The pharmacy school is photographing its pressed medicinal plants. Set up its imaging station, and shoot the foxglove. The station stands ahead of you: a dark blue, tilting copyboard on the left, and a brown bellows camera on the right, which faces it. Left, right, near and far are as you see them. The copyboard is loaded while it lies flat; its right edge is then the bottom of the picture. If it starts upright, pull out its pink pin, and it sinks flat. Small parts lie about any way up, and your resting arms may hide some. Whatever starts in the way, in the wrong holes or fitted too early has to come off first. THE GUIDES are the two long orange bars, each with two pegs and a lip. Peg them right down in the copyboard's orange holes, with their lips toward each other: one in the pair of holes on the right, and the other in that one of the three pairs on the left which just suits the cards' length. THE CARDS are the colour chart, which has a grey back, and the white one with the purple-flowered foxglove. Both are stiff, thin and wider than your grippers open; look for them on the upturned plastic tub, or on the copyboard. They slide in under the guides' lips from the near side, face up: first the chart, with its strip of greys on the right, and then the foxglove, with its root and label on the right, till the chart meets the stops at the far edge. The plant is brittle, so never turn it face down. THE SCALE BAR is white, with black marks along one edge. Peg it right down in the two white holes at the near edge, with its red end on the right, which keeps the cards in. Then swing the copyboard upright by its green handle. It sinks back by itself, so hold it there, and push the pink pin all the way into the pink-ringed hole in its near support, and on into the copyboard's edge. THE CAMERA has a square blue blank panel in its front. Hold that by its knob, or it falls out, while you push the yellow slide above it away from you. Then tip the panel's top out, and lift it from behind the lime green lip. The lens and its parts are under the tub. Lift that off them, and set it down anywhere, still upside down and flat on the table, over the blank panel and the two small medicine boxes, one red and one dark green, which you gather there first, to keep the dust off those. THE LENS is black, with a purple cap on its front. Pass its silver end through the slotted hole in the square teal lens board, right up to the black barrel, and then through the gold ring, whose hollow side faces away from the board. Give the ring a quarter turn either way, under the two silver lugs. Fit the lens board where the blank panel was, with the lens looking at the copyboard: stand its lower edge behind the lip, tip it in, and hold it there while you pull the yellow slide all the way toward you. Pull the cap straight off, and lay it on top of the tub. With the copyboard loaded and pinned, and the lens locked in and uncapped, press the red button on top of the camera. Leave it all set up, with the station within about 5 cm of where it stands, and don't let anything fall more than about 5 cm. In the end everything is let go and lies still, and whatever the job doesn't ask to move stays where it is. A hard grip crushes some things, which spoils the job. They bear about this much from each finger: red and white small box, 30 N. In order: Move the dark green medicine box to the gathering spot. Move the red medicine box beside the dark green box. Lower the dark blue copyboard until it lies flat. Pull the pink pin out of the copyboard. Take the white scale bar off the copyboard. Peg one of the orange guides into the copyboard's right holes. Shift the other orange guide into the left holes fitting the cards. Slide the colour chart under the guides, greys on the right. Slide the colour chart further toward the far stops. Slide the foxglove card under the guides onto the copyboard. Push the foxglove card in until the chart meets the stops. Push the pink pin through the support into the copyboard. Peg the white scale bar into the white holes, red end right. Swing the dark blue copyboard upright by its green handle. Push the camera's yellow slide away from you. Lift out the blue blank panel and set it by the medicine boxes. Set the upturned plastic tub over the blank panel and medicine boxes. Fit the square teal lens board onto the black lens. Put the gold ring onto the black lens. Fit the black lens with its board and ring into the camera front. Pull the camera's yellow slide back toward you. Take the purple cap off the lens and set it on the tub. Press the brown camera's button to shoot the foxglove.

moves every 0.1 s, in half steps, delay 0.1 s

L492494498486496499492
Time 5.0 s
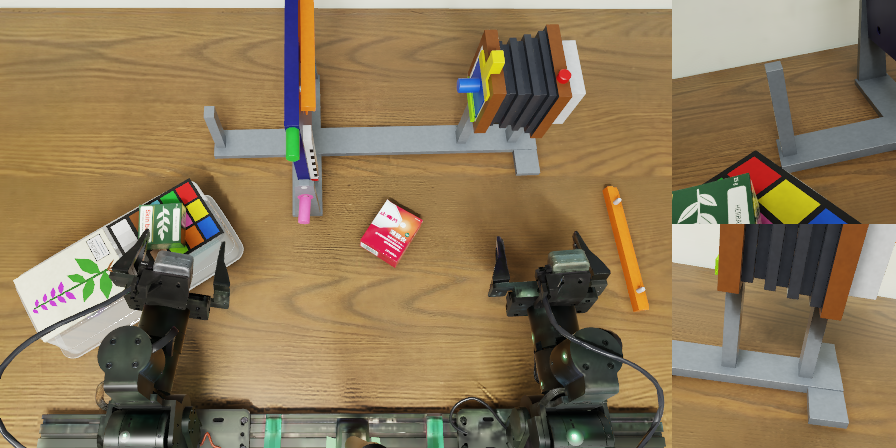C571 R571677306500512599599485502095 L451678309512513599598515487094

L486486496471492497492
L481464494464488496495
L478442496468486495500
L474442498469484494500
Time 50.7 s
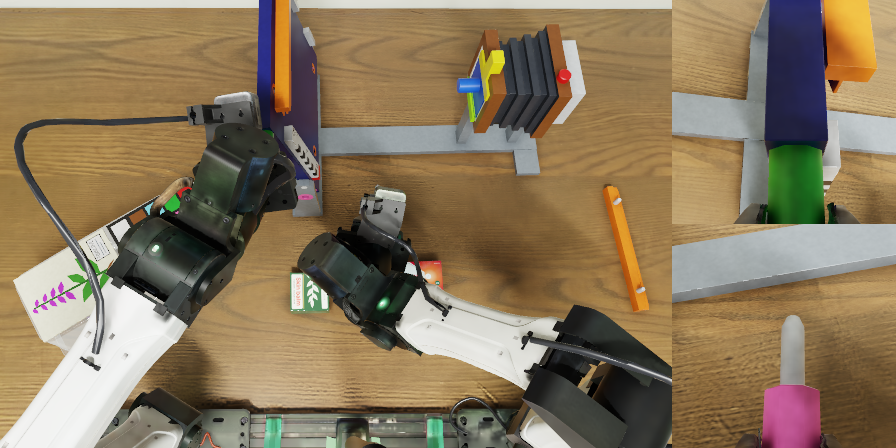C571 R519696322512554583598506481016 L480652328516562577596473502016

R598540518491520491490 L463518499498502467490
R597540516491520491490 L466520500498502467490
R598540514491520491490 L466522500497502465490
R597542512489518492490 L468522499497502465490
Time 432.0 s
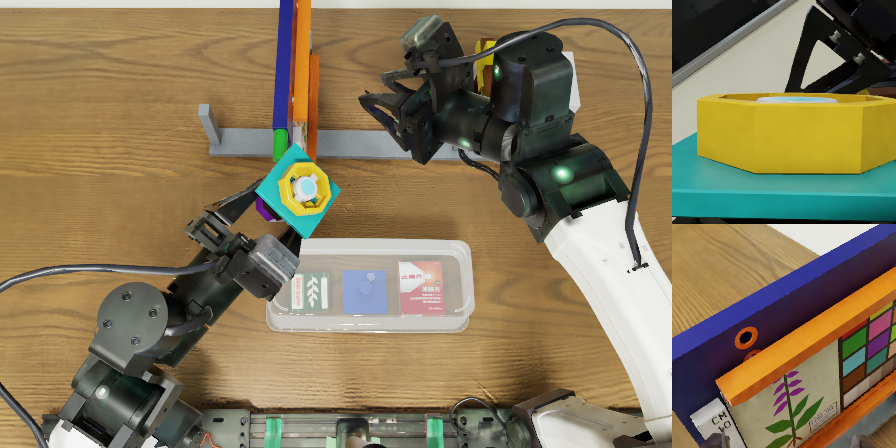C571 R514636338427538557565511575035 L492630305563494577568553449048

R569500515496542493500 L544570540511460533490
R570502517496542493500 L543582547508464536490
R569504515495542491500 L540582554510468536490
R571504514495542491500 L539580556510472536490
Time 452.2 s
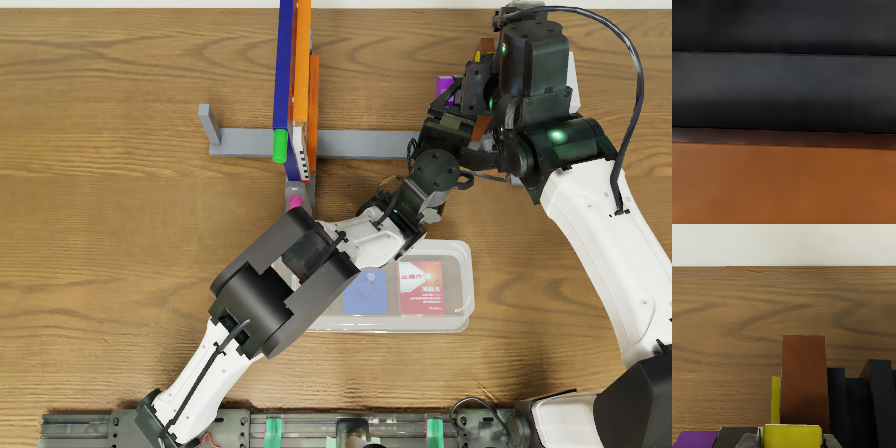C571 R555656361502557582600500497016 L548675364534496594503600503048

R500516470 L507498496
R500514475 L507498496
R500512479 L507498496
R500512479 L507498496
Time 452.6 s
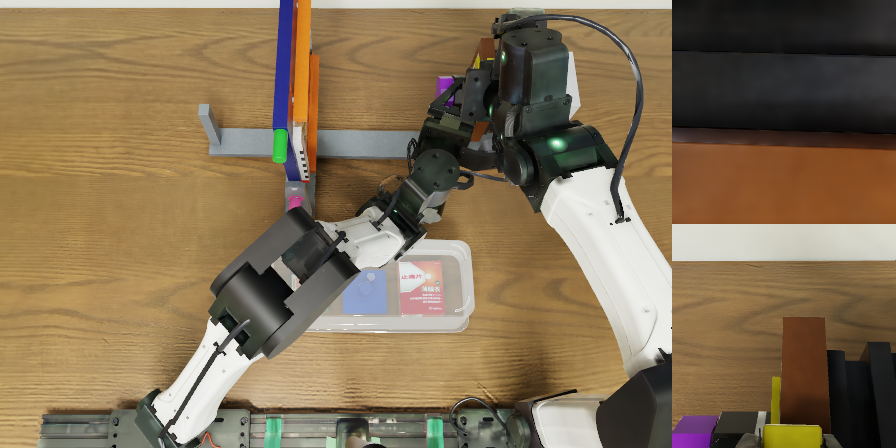C571 R555656359502557582600500497016 L548675364534496594503600503048

R500512479 L507498496
R500512479 L507498496
R500510484 L507498496
R500510484 L507498496
R500510484 L507498496
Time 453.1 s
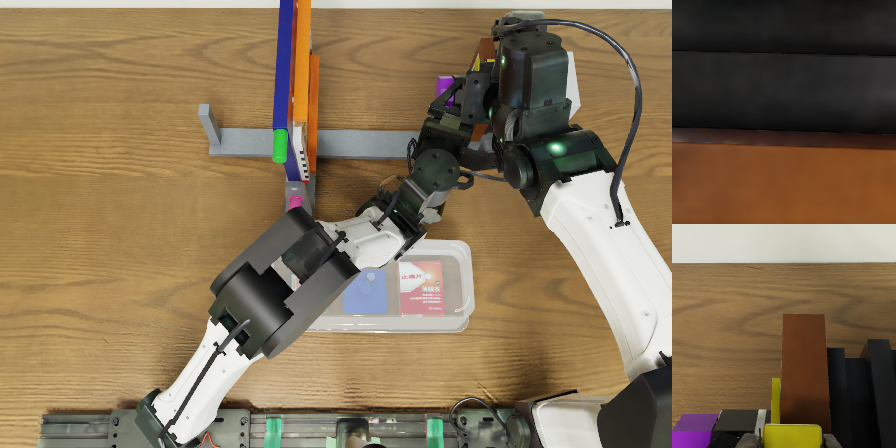C571 R555656359502556583600500497016 L548675364534496594503600503048

R502508490497502499519 L507498496
R504506495497502499519 L507498496
R504500500498502501511 L509498495
R504496503 L507498496
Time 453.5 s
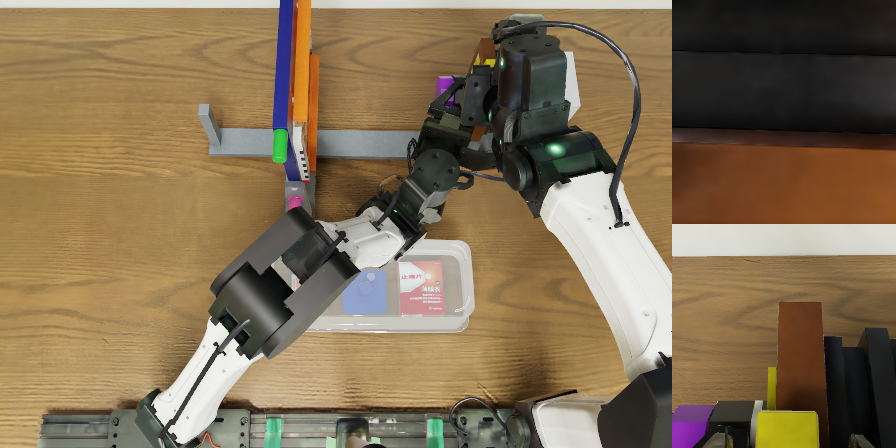C571 R555658358503557582600500496034 L548675364534496594503600503048

R501494502 L507498496
R499494503 L507498496
R499494503 L507498496
R499492503 L507498496
R499492503 L507498496
R497492504 L507498496
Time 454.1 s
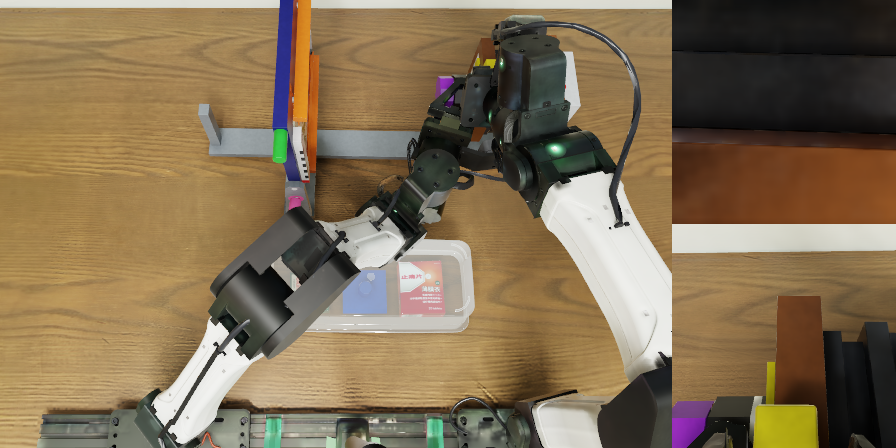C571 R555658358503558582600500496034 L548675364534496594503600503048

R497492504 L507498496
R497492504 L507498496
R499492503 L507498496
R499494503 L507498496
L507498496
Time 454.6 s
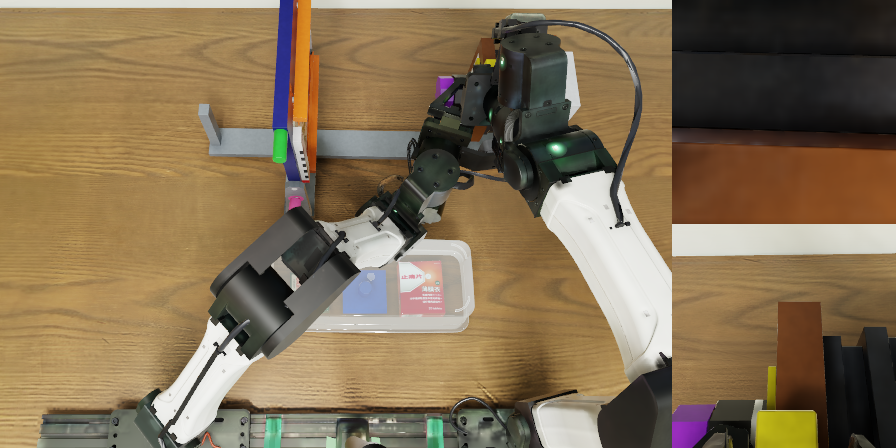C571 R555657358503557582600500496034 L548675364534496594503600503048

L507498496
L507498496
L507498496
L502496499499502503523
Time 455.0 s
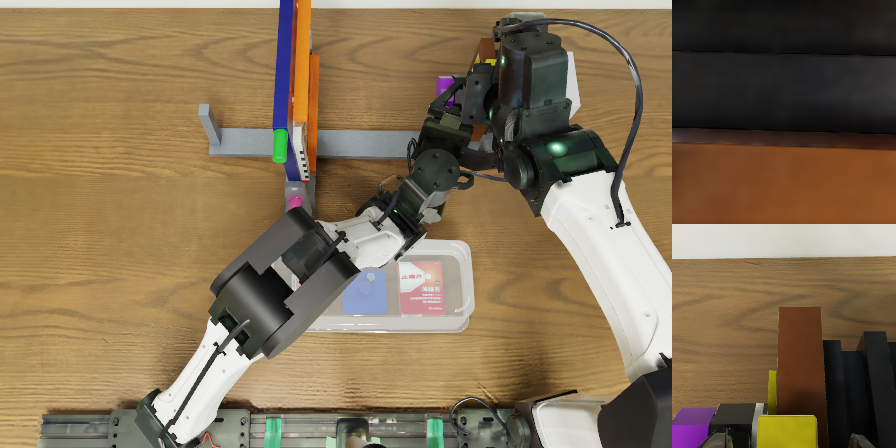C571 R555657358503557582600500496034 L548675364534496594503600503048

L496496502498502501523
L492492502499500498515
L485486506500496496500
L483488507500494496500
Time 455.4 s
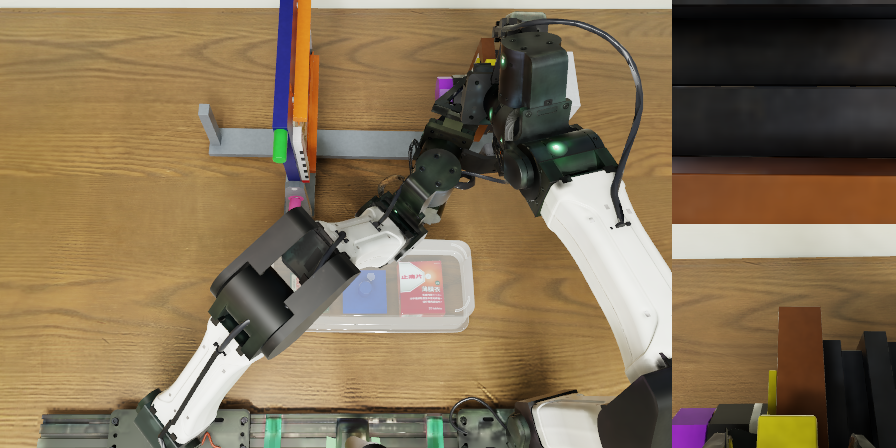C571 R555657358503557582600500496034 L550676363537498593500600502069

L483488507500494496500
L483488507500494496500
L483488507500494496500
L483488507500494496500
L483488507500494496500
L485488506500494496500
L488488502
L490486503
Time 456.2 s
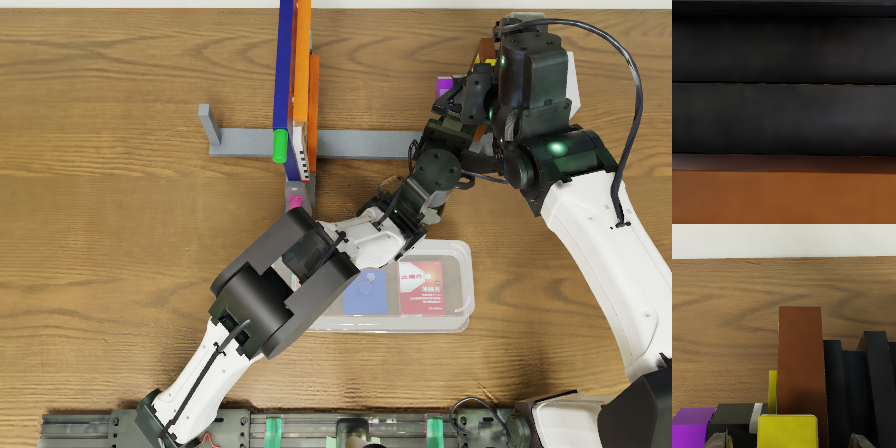C571 R555657358503557582600500496034 L550677363537498593501600501069

L492484502
L494484501
L494484501
L496486500
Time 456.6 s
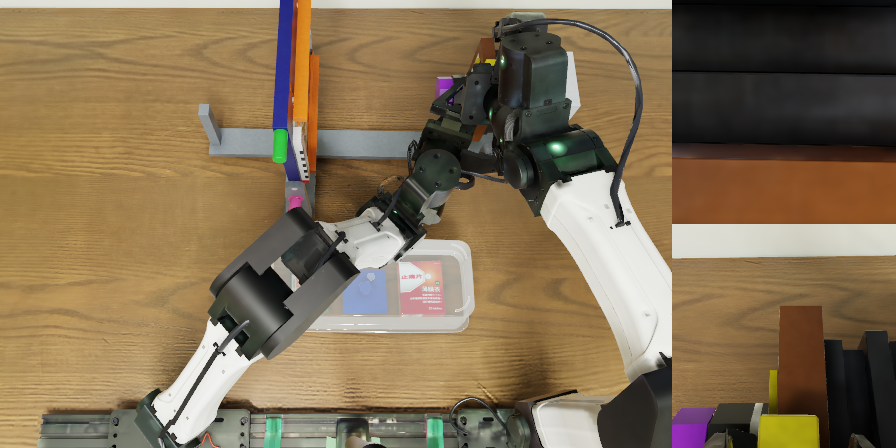C571 R555657358503557582600500496034 L549676363536498593502600501069

L498492501
hold
hold
hold
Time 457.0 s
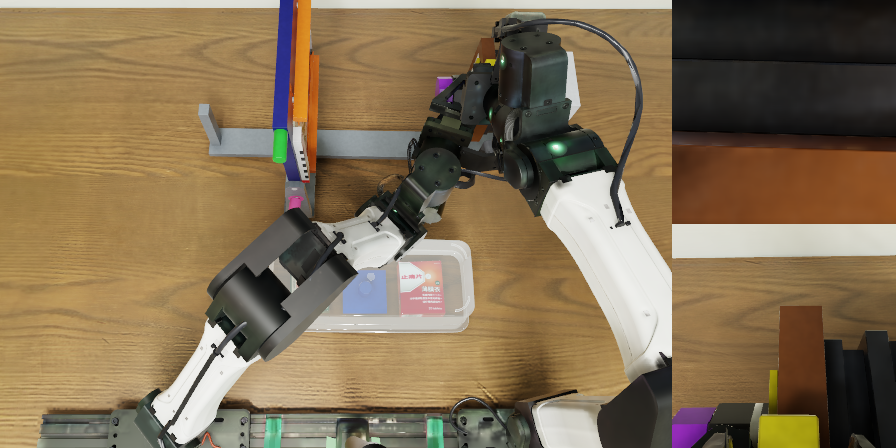C571 R555657358503557582600500496034 L549675363536498593503600502069

L482502478
L463504456501502502500
L442488451
L435468460
L440460468
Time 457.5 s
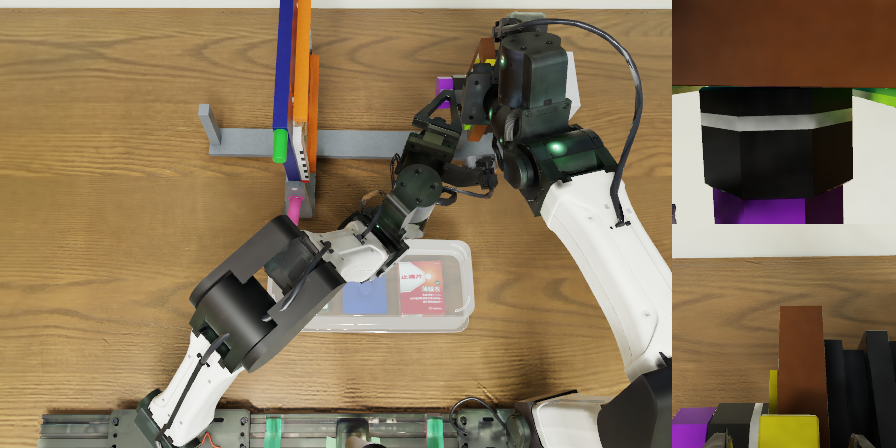C571 R555657358503557582600500496034 L541676357535499593501600500069

L438460472499498494500
L436468469495498491500
L437474463492498489500
R498486479 L442488454484494483500
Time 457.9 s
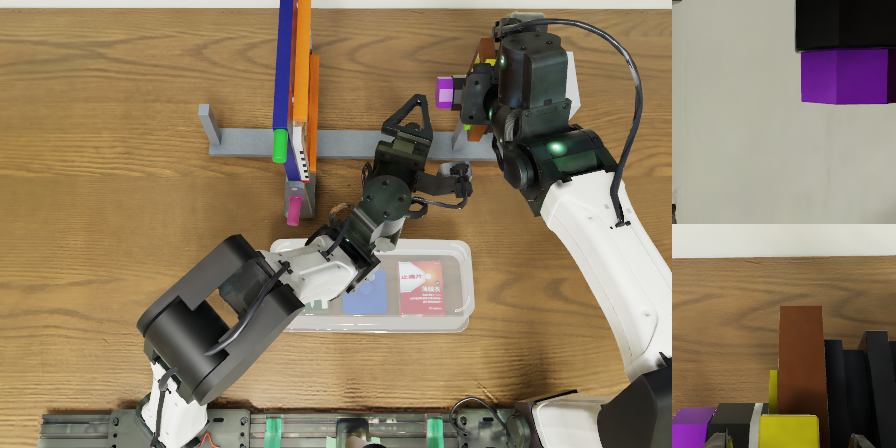C571 R555657358503557582600500496034 L530669351533499594504600500069

R495472457500498500500 L446502445479492477500
R496460450 L457508446479490477500
R492444443510498493534 L462514441479486473500
R490452439508500485534 L466518432478484471500
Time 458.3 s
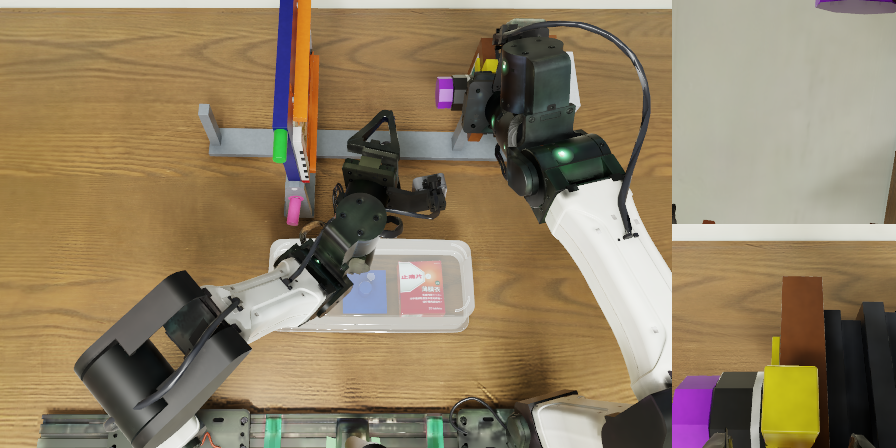C571 R554655353502559581600500498042 L520667342529506596512599490069

R496468446503502480517 L468520440480484472500
R503486462504504473500 L460518442484480470500
R506496477503504467500 L454518439488478468500
R504504482504504464500 L453522437488478470500
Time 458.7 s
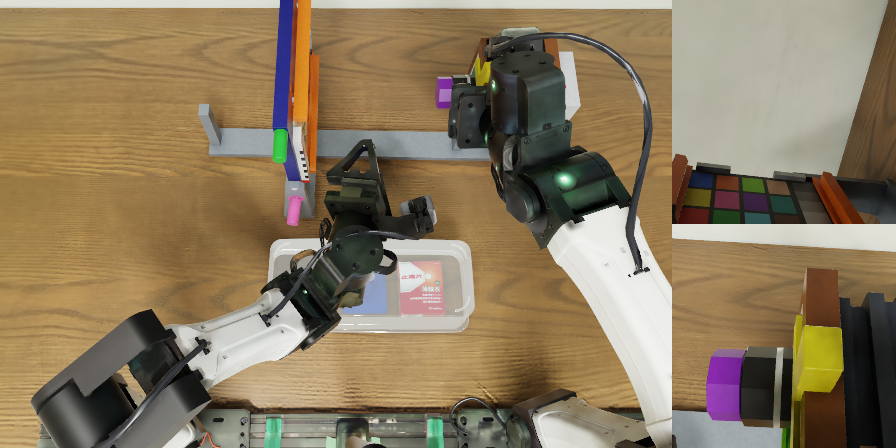C571 R551650347505557582600492500067 L513669332522512597525595483069

R504508482503504460500 L446516441488476468500
R505516484502506456500 L439514444488472468500
R508518485501506459500 L446508454490474469500
R509522486500506457500 L442504459493474465500
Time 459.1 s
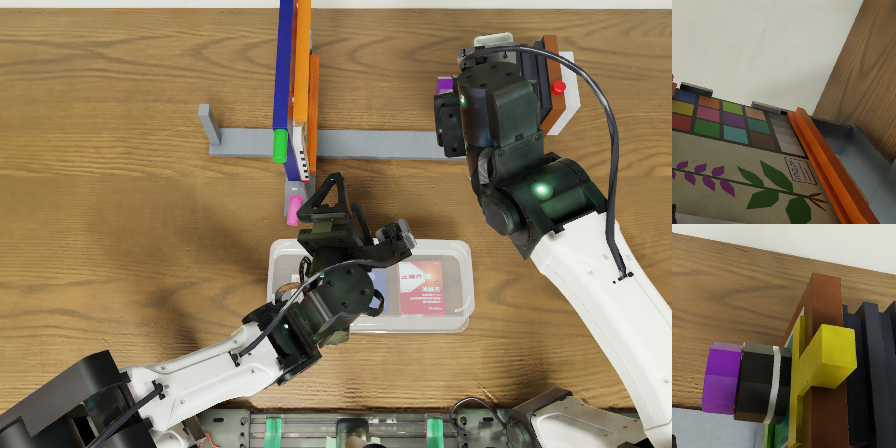C571 R548649345513554583597475501067 L504671322513516598539590480069

R507528487498506454500 L434506458490474464500
R507530487496506459500 L445504466492478468500
R505530488497506456500 L444496471494476463500
R504526486500506453500 L437500470492474464500
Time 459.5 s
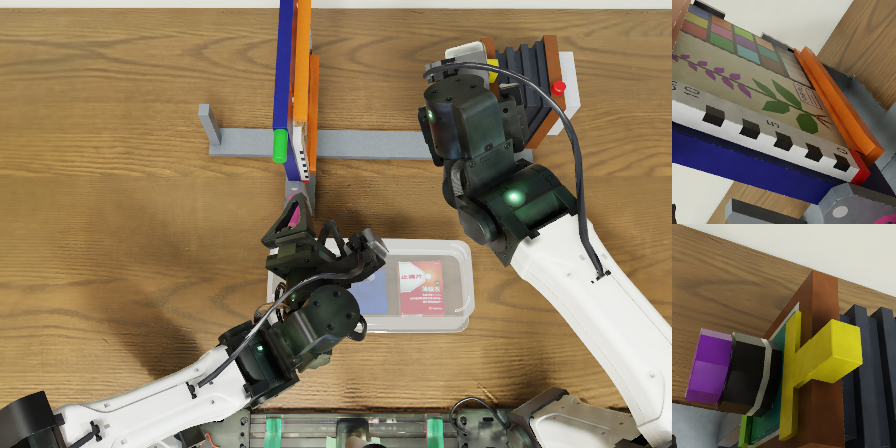C571 R546650344522550584591458501067 L493671315503520598554582481069

R504526486498504458500 L448500475494478467500
R509528486496506454500 L447492481495478462500
R507528487498506454500 L439496483494476463500
R507528487498506458500 L448492487496480466500
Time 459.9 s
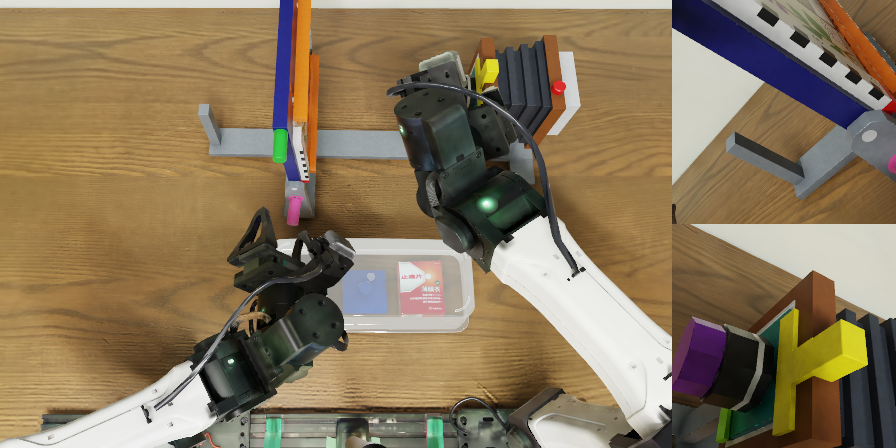C571 R544651343530544584582443501067 L483670310495526597566573484069

R506532486496506454500 L443486492498476462500
R504530486499506451500 L434486492494474463500
R504528486498504458500 L451484497496478468500
R506534486495504453500 L456474498500478462500
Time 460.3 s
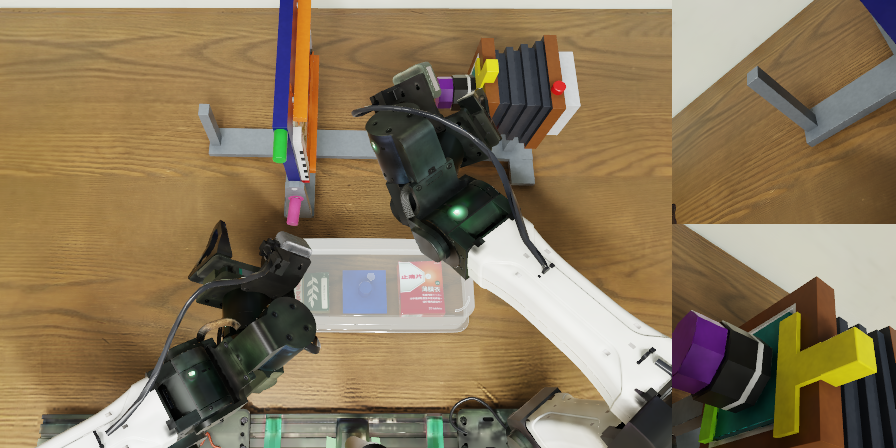C571 R541653343537537585570429500067 L470670307487530594577563491069

R505532488496506450500 L450474495497476461500
R504532486494506455500 L461482498498482467500
R504540486492506452500 L460476501500480462500
R503538489496506450500 L448478500496478463500
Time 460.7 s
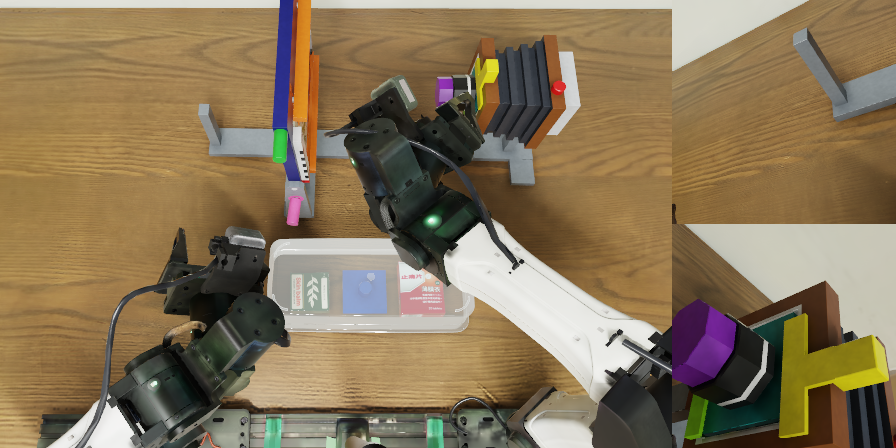C571 R539656343543529585556417500067 L460667306479533592587549502069

R505536488494504455500 L462482500496484471500
R507548487491506448500 L461480503496486468500
R504550491492506447500 L452484503492484468500
R505550488490506451500 L461486503494488472500
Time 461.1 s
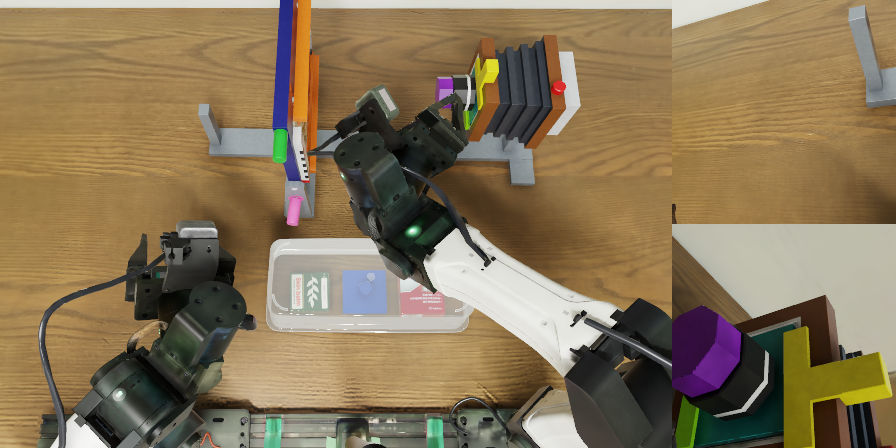C571 R536659345547518587543410496067 L448666304471538588592536515069

R506560490482506446500 L464486508494490472500
R503558496487506446500 L453490509491490471500
R503558494486504448500 L460488510491494475500
R505568493478506442500 L465490514493500474500
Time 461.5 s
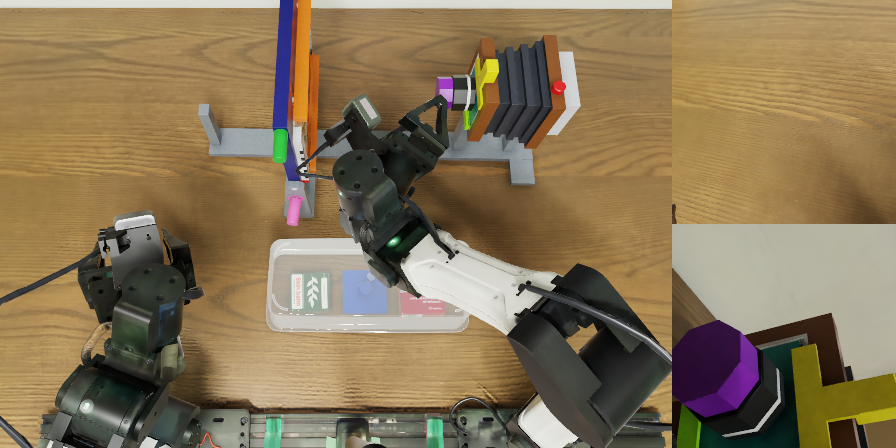C571 R534664347550507587529405492067 L436665304463545581593522530069

R505564497479506443500 L461492521494502476500
R504564500479506443500 L454492524494500476500
R508556494476506451500 L483492527496510484500
R517542498475506461500 L491492530500514487500
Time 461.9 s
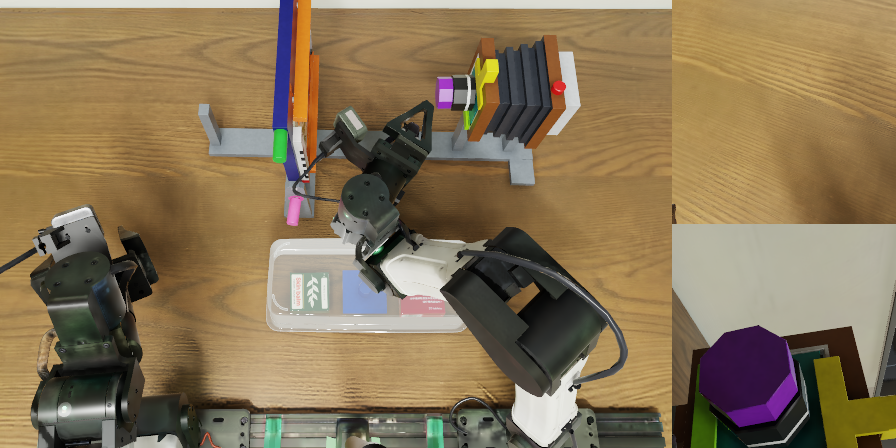C571 R532671349551498586511401492067 L424665303459551576590511541069

R524522503482504475500 L488488529504512491500
R523514506491504487500 L480490526505508493500
R524516510493502490500 L484492525503510494500
R522514511494502492500 L487496523502510495500
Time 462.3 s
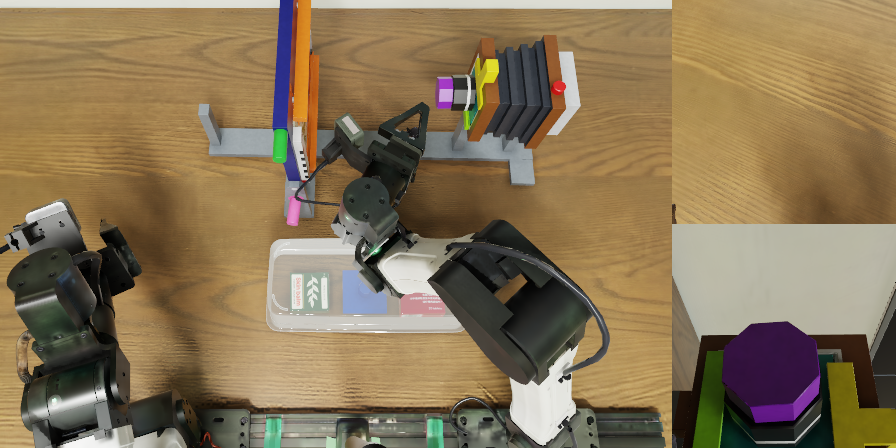C571 R533673350552498585499400498067 L419664305460550577590505543069

R517512511494500494500 L492500523500510496500
R515510510497500495500 L493500522501510497500
R515508510 L492500520501508497500
R515508510 L491504516500506496500
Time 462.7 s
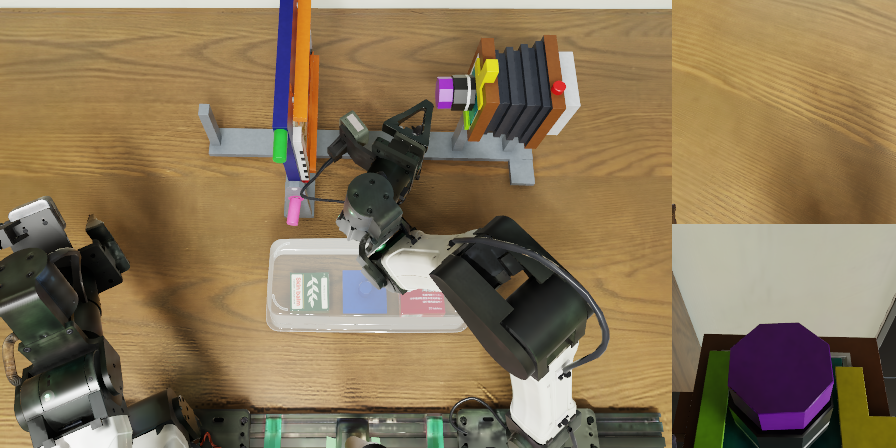C571 R535674351552499585497400500067 L416663306461549578590502544069

R515504510 L491508516498506496500
R511502508 L495508516498508496500
R509502504 L500510516496508497500
R508504502 L503510514495508498500
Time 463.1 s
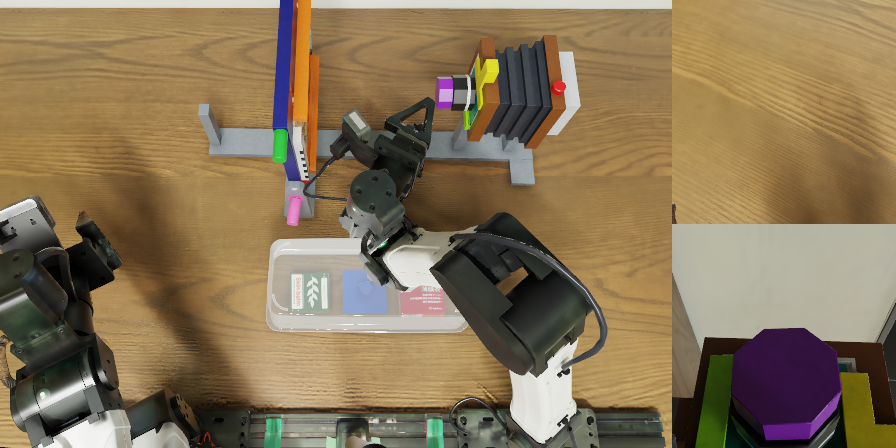C571 R535674353552498585496400500067 L414662307460548578589500545069

R508504502 L503510514495508498500
R508504502 L503510514496508500500
R508502502 L503508514496508500500
R507502501 L503506510496506500500
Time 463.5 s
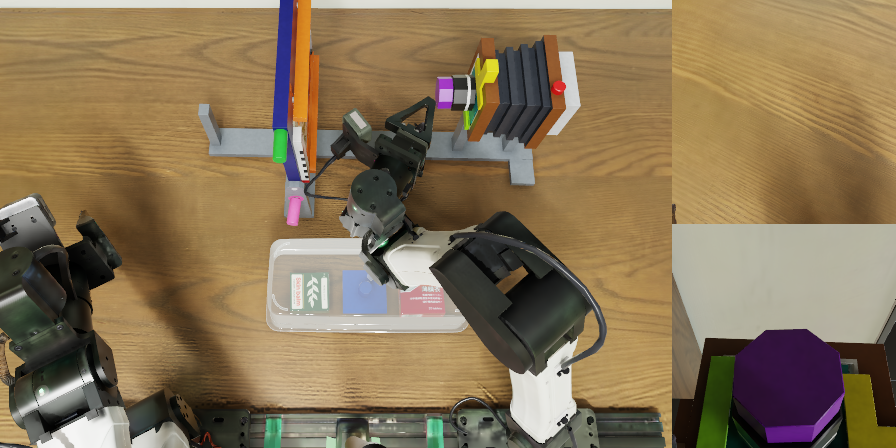C571 R536675353552498585496400500067 L414663307462549579590500544069

L503502505
L502496504
L501494502
L500494500
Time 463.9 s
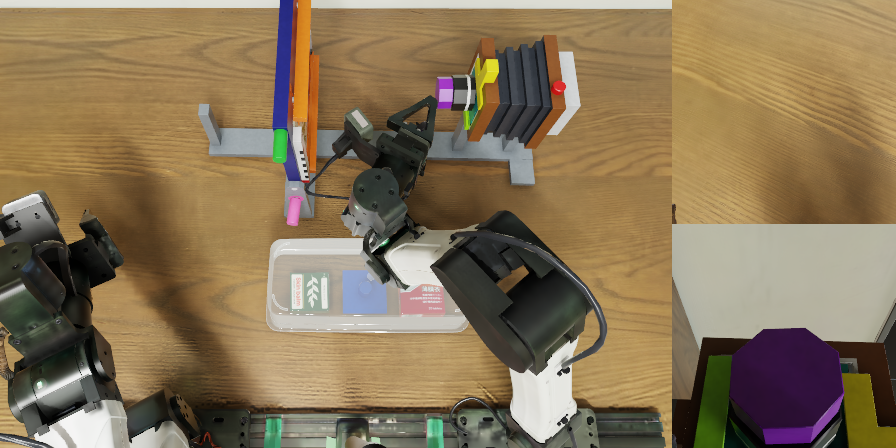C571 R536675353552498585496400500067 L414664308464550578591501542069

L500494500
L498494501
L498494501
L498494501
L498494501
L500496500
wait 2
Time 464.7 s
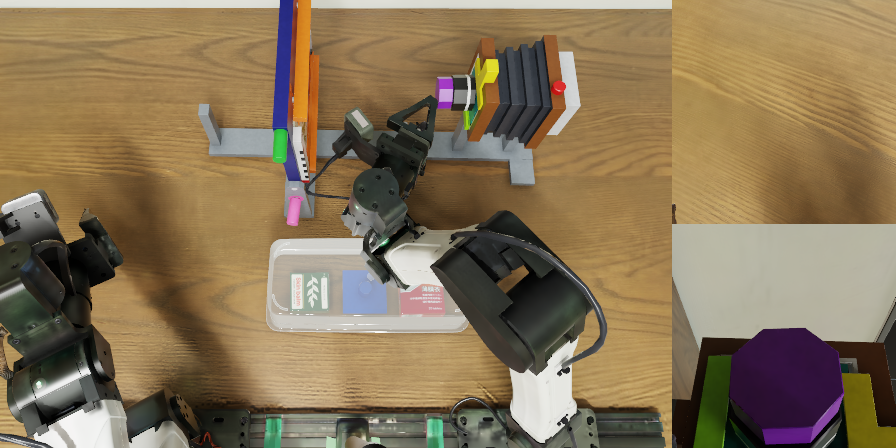C571 R536675353552498585496400500067 L414664308464550579591501542069

hold
hold
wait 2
R507500517
R513500529
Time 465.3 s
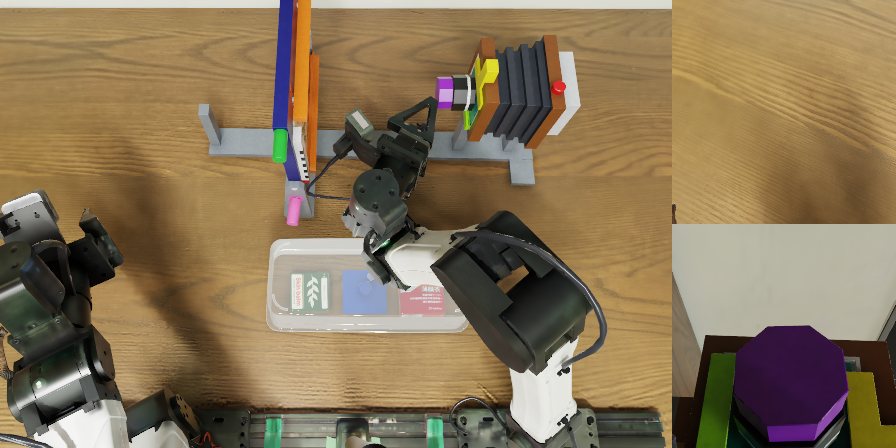C571 R537675353552498585496400501067 L414664308464550579591501542069

R515498537503502501500
R509492538
R501486536
R498482530
